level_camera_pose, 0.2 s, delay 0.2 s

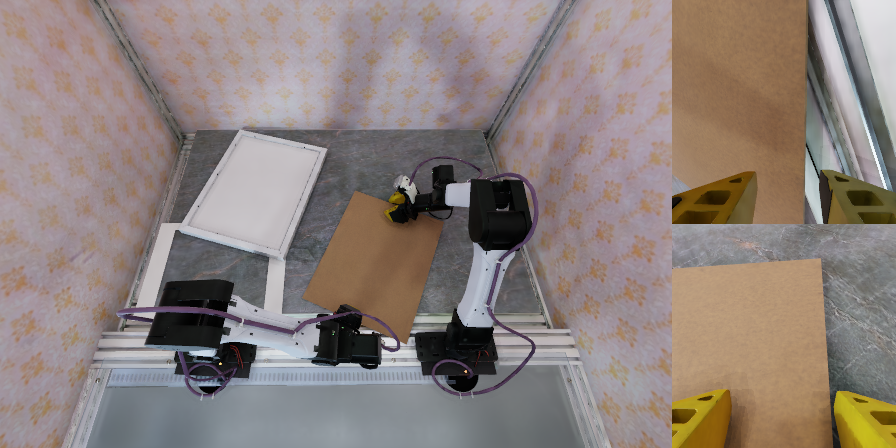R 176 836 536, -82 53 22, 35 14 93, 50. L 33 816 175, 23 83 51, -36 56 -75, 32. Camera 852, 0 87 49, 100 0 0
R544709384418553522535514593050 L508704294523583551464556425032

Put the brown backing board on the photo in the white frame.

R545710383420556522537516592050 L511707294523583551466556424033
